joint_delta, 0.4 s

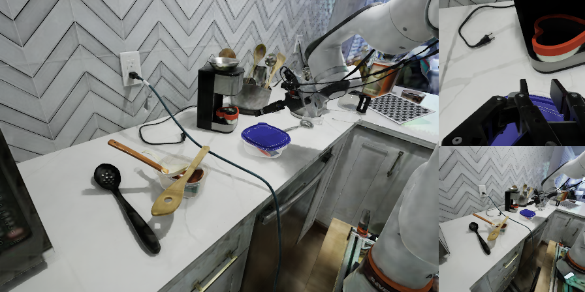R joints -5 -2 -39 -134 80 130 77, 517 -287 126, 80 28 -53, 15 -95 -28, 32. Camera 162 513 496, 47 -71 -52, -81 -58 7

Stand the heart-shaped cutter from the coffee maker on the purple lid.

R526525529529549570424499
